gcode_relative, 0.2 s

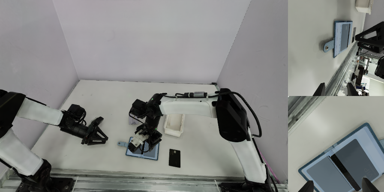R 176 8 59, -17 15 -97, 68 73 0, 63. L 191 207 65, -8 -88 -47, -3 -47 88, 30. Camera -183 19 664, 76 0 -65, 2 -100 2

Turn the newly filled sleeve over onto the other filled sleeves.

T1 G91 G1 X-0.2 Y-0.5 Z0.1 A-0.1 B0.1 C-0.1 S63.6
T2 G91 G1 X0.0 Y0.0 Z0.0 A0.0 B0.0 C0.0 S29.5
